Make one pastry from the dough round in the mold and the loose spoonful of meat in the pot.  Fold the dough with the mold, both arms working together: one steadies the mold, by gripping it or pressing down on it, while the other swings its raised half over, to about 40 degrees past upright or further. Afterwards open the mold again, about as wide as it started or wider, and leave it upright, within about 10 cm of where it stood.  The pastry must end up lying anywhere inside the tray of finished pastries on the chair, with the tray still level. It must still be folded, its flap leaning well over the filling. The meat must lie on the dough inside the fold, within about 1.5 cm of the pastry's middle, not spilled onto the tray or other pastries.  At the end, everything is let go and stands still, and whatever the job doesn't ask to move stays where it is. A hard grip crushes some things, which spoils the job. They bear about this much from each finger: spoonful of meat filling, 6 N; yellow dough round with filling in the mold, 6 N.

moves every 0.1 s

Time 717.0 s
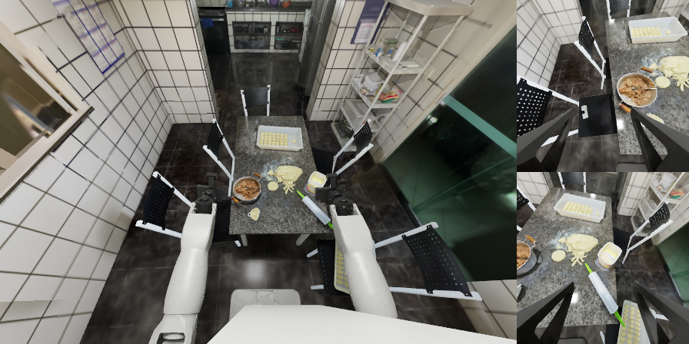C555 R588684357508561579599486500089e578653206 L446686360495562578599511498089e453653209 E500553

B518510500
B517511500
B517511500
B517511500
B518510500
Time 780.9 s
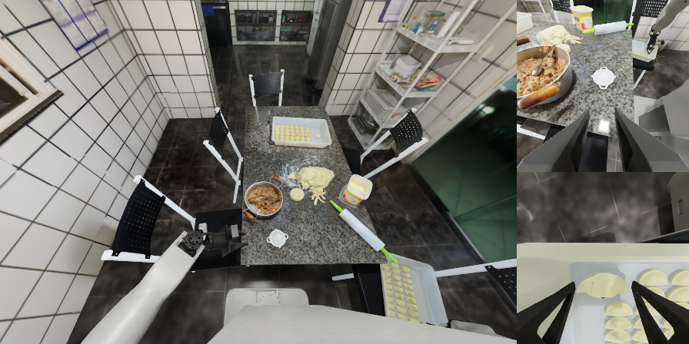C553 R696768206492597477405499531085e637627209 L490680297584552517521500402040e401630191 E500553

R500488500
R503467502e570427498
R510448504e574414494
R509436504e572405492
R505427504e567399491
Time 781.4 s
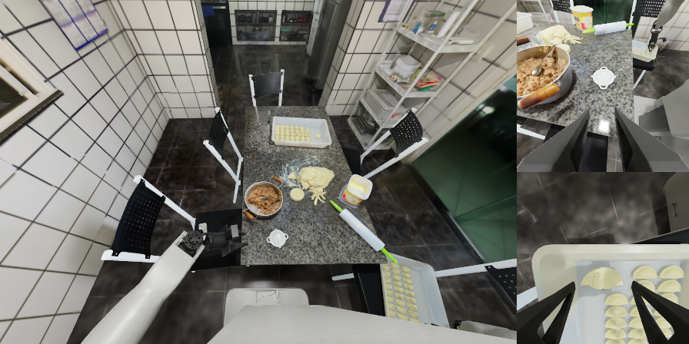C553 R697760206492597477405499532085e653609209 L490680297584552518521500402040e401630191 E500553

R501432504e556409492
R499437503e546419493
R500449504e534437495
R502463504e523455496
R503478503e512475498
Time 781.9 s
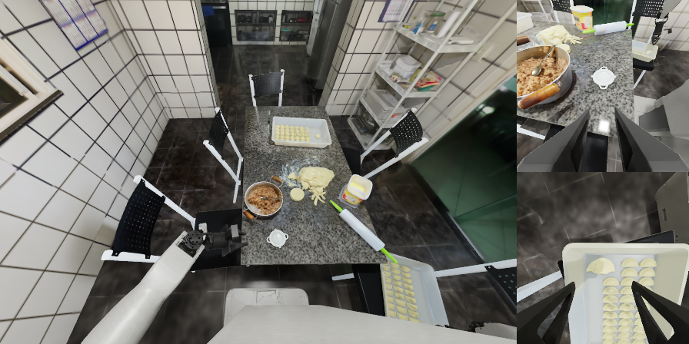C553 R697743208492597478405499531085e666589207 L490680297584552518521500402040e401630191 E500553

R503493500
R498502500
R494504500
R496503500
R498502500
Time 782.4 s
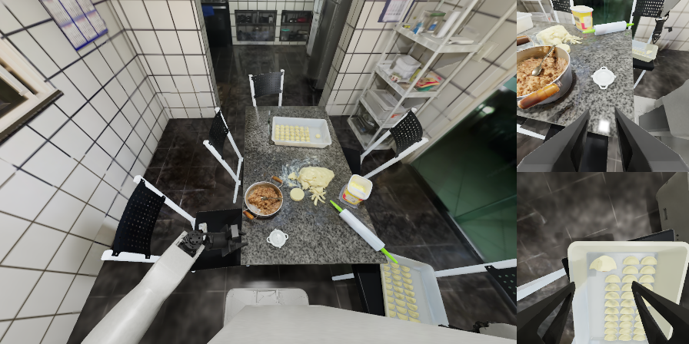C553 R698742208492597478405500531085e667586207 L490680297584552517521500402040e401630191 E500553

R499502500
hold
hold
hold
hold
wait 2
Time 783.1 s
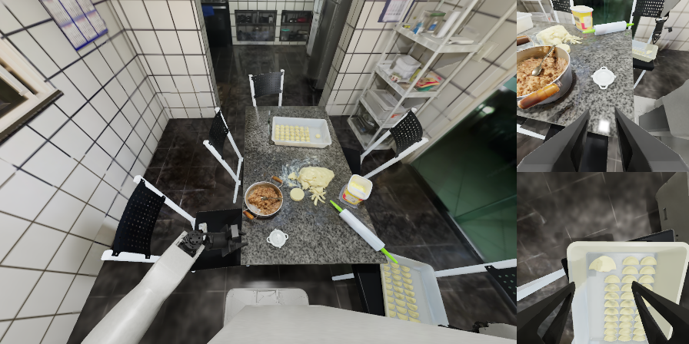C553 R697742208492597478405499531085e667587207 L490680297584552517521500402040e401630191 E500553

hold
hold
hold
hold
hold
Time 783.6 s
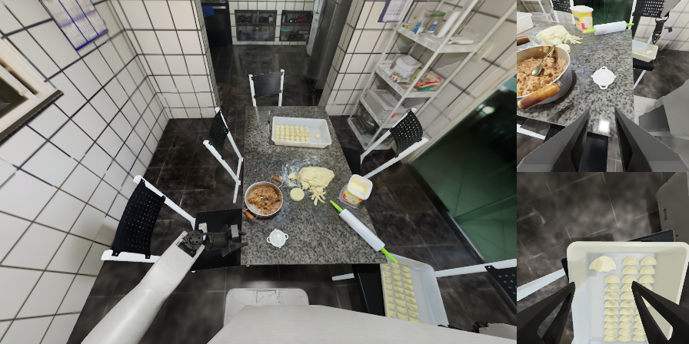C553 R697742208492597478405499531085e667587207 L490680297584552517521500402040e401630191 E500553

hold
hold
hold
hold
hold
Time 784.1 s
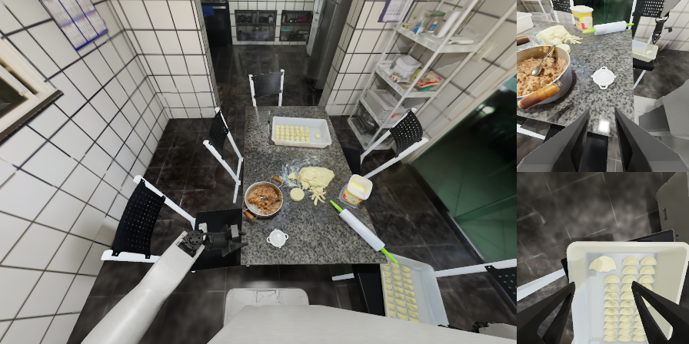C553 R697742208492597478405499531085e667587207 L490680297584552517521500402040e401630191 E500553

done
